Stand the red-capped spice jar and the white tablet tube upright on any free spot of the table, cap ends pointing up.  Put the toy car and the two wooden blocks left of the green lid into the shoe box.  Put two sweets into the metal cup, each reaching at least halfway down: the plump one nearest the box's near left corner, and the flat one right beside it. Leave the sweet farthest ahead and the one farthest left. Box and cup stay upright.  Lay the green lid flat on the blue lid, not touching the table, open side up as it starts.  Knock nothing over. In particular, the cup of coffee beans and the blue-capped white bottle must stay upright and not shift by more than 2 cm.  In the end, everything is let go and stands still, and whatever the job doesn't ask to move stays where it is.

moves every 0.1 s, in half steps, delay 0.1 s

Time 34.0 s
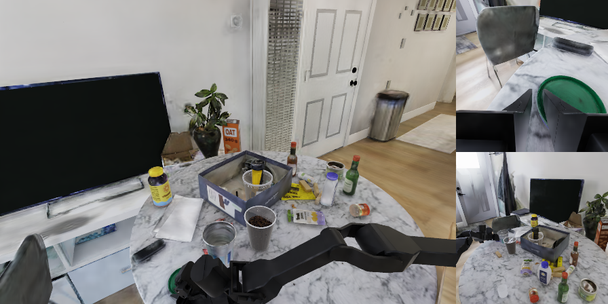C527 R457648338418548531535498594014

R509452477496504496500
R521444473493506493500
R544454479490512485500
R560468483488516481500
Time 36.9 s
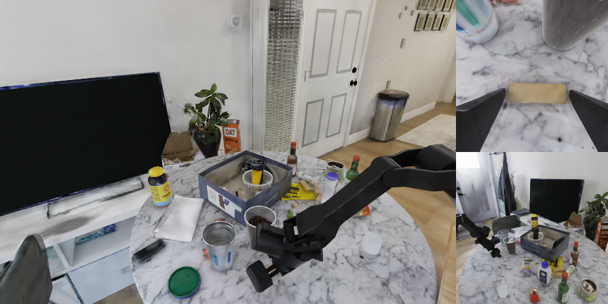C527 R523652355475589539585501553084

R500504500500500498460
R500500500500500500460
R500500500500500500460
R500500500500500500460
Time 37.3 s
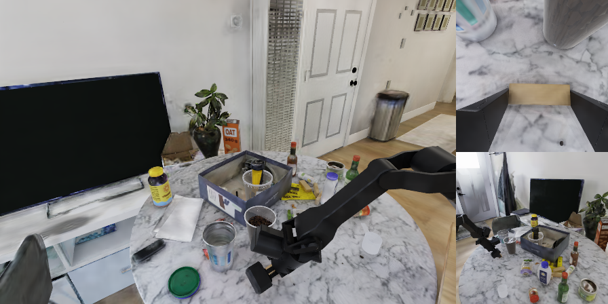C527 R523652355476589539585500553071

R500500500500500500460
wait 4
R504482500500502500490
R506464501500504500490
R520466502498518500490
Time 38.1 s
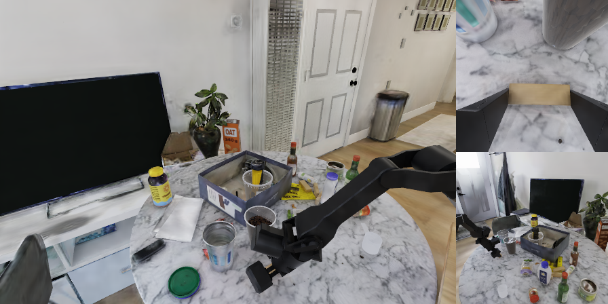C527 R523650355476589539585500552071

R534478502496532500490
R561492501494550501490
R581500505492562499490
R595494505492570497490
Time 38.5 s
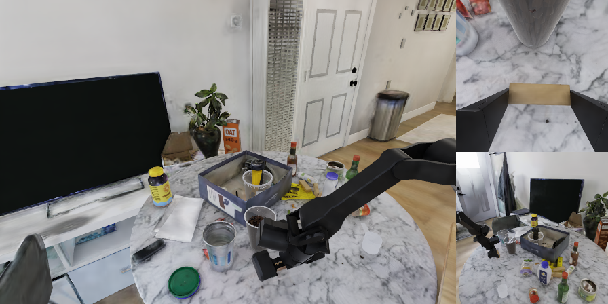C527 R534646355489591541597502523071

R599484507491574495490
R594490509498574496490
R584502513500574498490
R574506518504574498490
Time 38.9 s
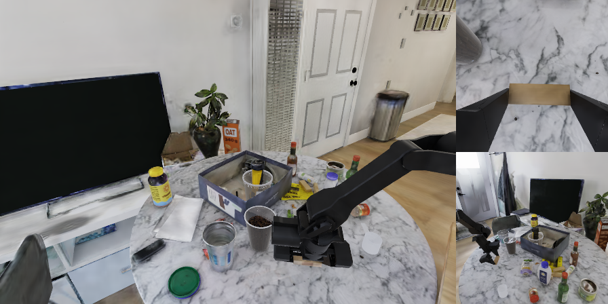C527 R551644357510592539598499478071

R571504524506574497490
R565504527506568497490
R557502526506560497490
R540520520504542496490
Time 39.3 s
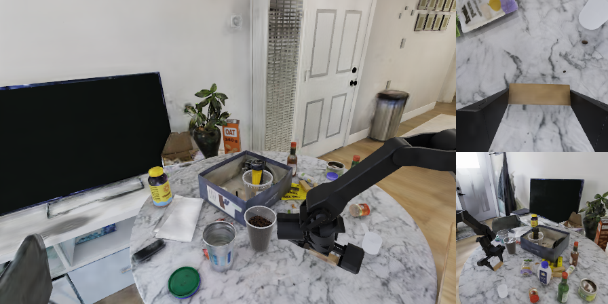C527 R564645362528590533575500434071

R526536513504528498490
R513538505502514500490
R506530501500506500490
R502516500
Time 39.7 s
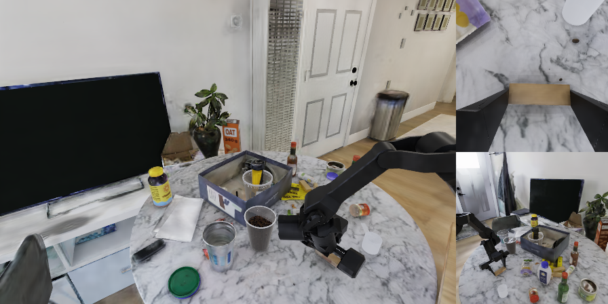C527 R569651364535589529562501422071

R502506500
hold
hold
R500500500500500500515
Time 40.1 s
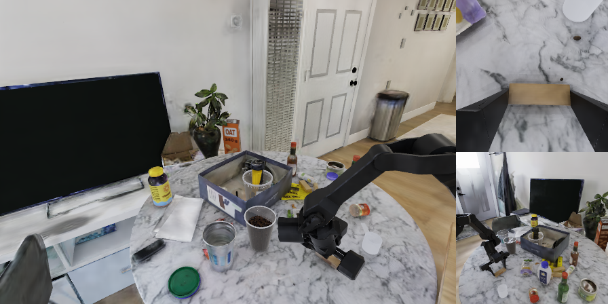C527 R569652364536589529562500422071

R500500500500500500515
R500500500500500500515
hold
hold
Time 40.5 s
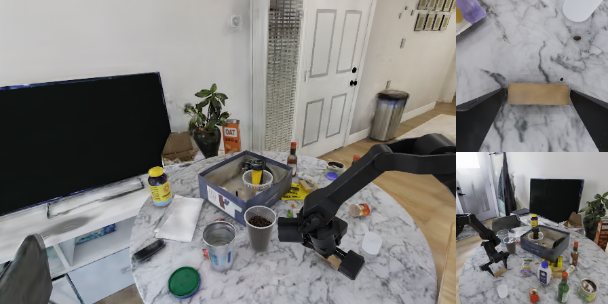C527 R569652364536589529562500422086

hold
R496484498
R492470497
R489452495492492499500
R487442493484484498500
R488448499470470497500
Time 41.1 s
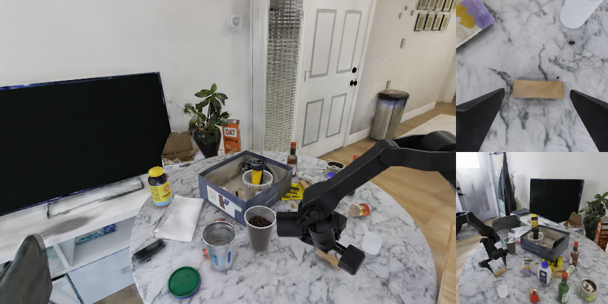C527 R567646363535590527565497424086

R489462505461460496500
R491470513456452499500
R492470515454448503500
R494466517454444505490
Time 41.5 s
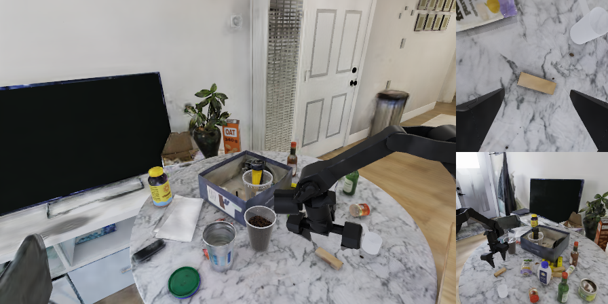C527 R565638365531594511583479448086

R496462517455442507490
R498468516457444509481
R498476516459442511481
R494488517461440512476
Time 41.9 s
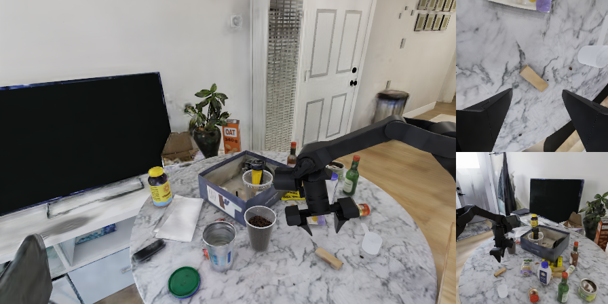C527 R564631369525596490597475498048

R492494515463440514493
R488498516466440516493
R486500516466440516507
R489508511469450512500
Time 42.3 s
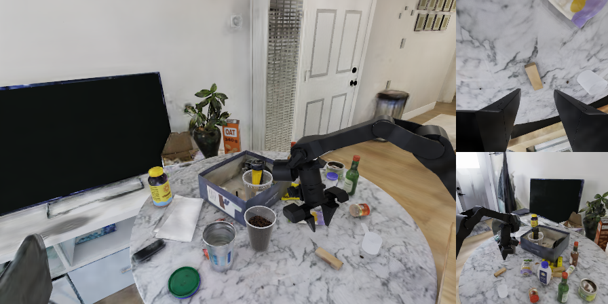C527 R562630372522595478592487538043

R493516505473458509500
R502524498482476504500
R505528493490488501500
R505520493496496498500
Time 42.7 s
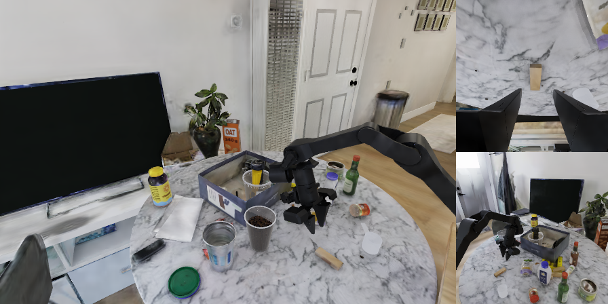C527 R562634373524592469580500561041

R502508498
hold
hold
hold
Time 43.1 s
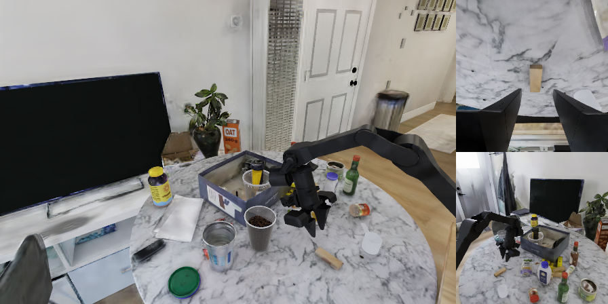C527 R562635373525591468579500561041

hold
R502514498496500498500
R503528494494500497500
R507550491489498493500
R509562489487498491500
R509558489491500493500
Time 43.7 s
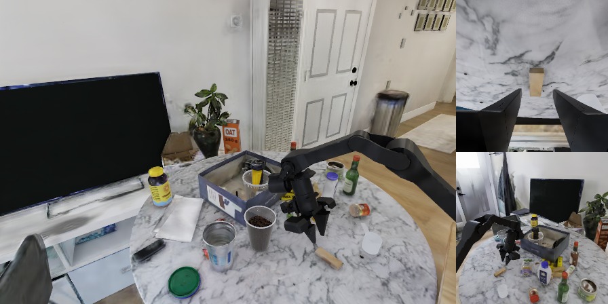C527 R563642371528589463578501562041

R507548491
R505534493
R504526496
R502512498500500500460
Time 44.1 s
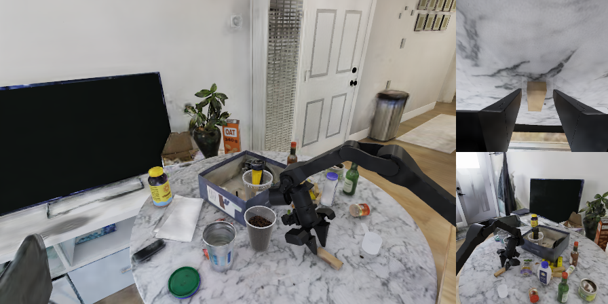C527 R564651370530587461578501562041

R502506498500500500460
R500500500500500500474
R500500500500500500480
R500500500500500500480
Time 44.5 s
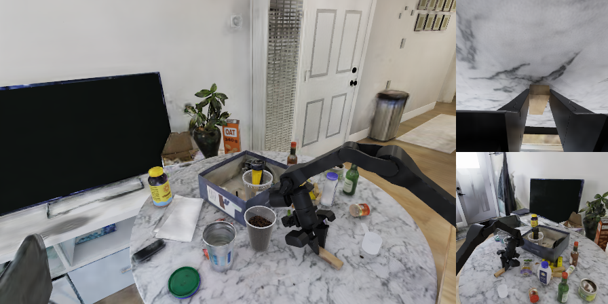C527 R565652370530587461578501562020

R500500500500500500480
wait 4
R500482502500498502490
R499464506
R499432524502488514490
R501410540501478526490
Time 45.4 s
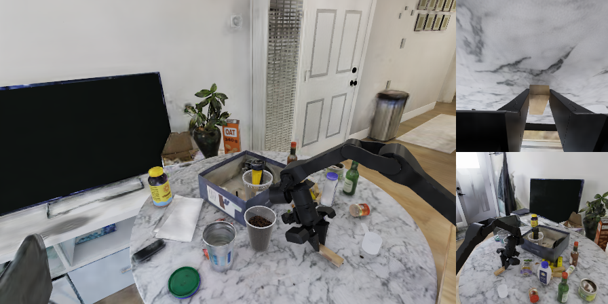C527 R564648370529588461577503563020

R501396560506470538490
R502394570511466543490
R493396583521474546490
R484398586527484545490
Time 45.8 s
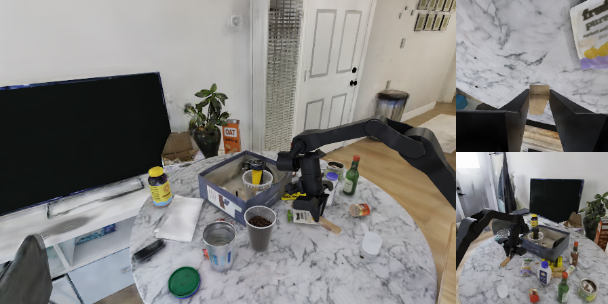C527 R564627383512595471560517578020

R463416599535502542490
R448432607537514542490
R441450614537518540490
R441460619537516538490
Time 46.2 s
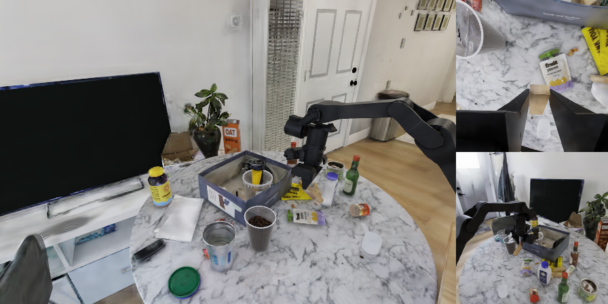C527 R557612403483598493557515581020

R446466625538514536490
R450470627538512534490
R458472628538512532490
R466474629537512528490
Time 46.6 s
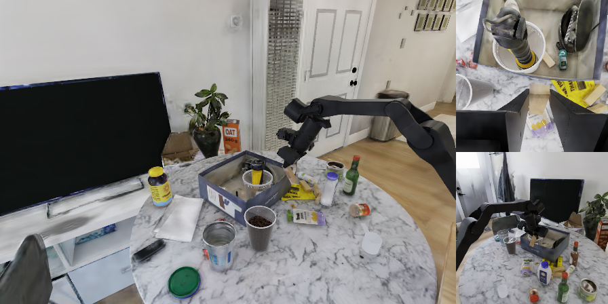C527 R546605427461590521562509578020

R483488617533512520490
R496500605528512515490
R513536579514514502490
R523562558505514493490
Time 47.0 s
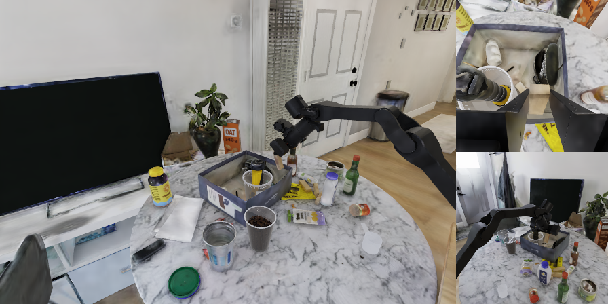C527 R543605450452577542567502574020

R520586532497512488490
R510594517495508489490
R499578508495506491490
R491562505497504494490
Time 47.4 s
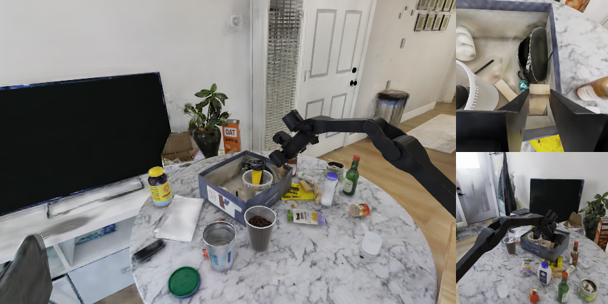C527 R546624456462582543573498569020

R488538503
R490526503
R494512501
hold
